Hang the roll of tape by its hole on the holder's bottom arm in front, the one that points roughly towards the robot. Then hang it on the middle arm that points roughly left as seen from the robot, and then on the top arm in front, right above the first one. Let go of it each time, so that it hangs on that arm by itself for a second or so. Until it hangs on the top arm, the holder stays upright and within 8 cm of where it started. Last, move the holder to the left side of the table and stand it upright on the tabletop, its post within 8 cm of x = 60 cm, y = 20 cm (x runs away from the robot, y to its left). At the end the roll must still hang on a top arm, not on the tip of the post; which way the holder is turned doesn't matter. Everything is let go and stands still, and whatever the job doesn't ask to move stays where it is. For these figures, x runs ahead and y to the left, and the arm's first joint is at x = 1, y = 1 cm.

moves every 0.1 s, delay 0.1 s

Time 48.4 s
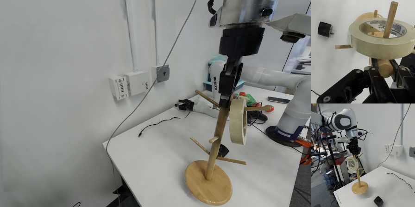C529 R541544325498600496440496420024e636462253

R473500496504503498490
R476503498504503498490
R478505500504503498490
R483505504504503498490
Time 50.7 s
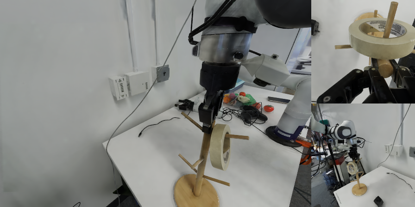C529 R532560320499600496440496420024e628465256

R497501506503502498528
R497500506503502498520
R498499506503502498511
R498498505503502499500
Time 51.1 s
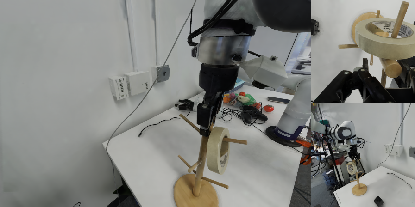C529 R531560321499600497439497421051e628465256

R498497504
R498498503
R499499502
hold
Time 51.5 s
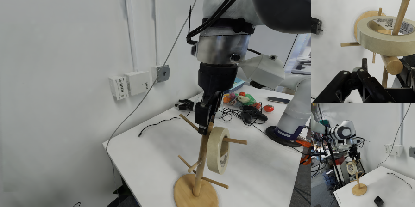C529 R531560322500600500438500422052e628465255

hold
hold
hold
R501487499
R501474499
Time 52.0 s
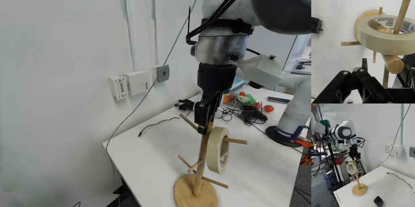C529 R531560322500600500438500422052e627465256

R502453499
R504436497
R505446496
R506464496
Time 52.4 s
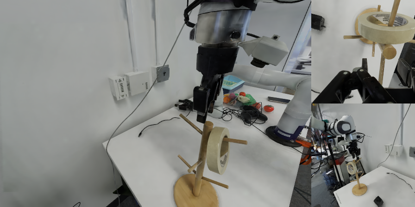C529 R529549323499600500438500422052e628465255

R507485496
R507498496
R507502496
R505501497
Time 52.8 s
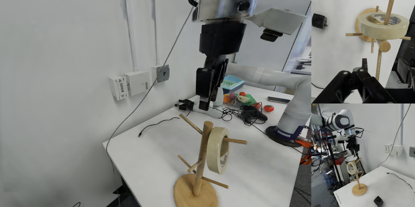C529 R530542322499600500438500422052e630464254

R503501497
R502500498
R502500499
hold
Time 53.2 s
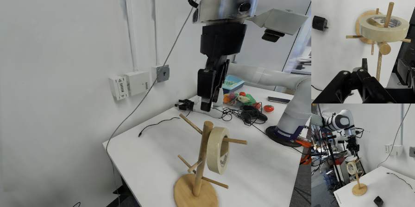C529 R531542322500600500438500422052e630464254

hold
hold
hold
hold
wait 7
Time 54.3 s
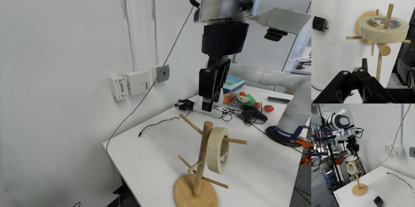C529 R531542322500600500438500422052e630464254

hold
hold
hold
hold
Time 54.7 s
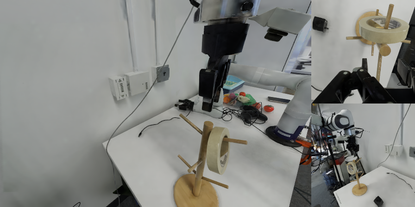C529 R531542322500600500438500422052e630464254

hold
hold
hold
hold
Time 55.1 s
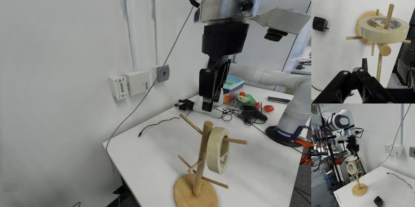C529 R531542322500600500438500422052e630464254

hold
hold
hold
hold
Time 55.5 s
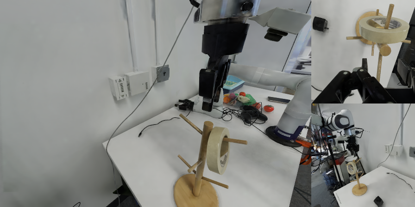C529 R531542322500600500438500422052e630464254

done
